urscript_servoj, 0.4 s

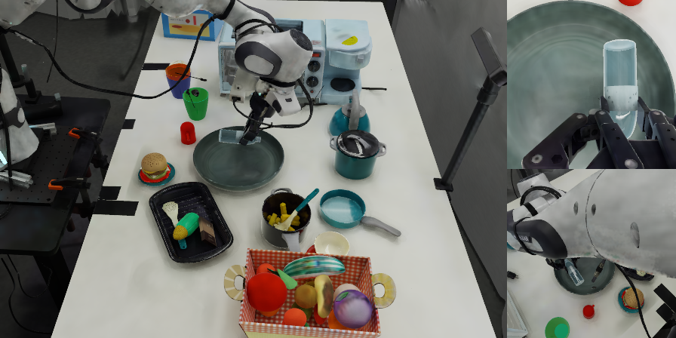R joints 9 53 -7 -76 10 106 7, 621 73 55, -40 5 -91, 12 99 0, 33. Camera 666 -1040 975, -1 73 -68, 100 2 1
servoj([0.1654, 0.9221, -0.1151, -1.3334, 0.1811, 1.8533, 0.1188])
rq_move(159)

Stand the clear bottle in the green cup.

servoj([0.1747, 0.8642, -0.1201, -1.4046, 0.1774, 1.8606, 0.1300])
rq_move(255)
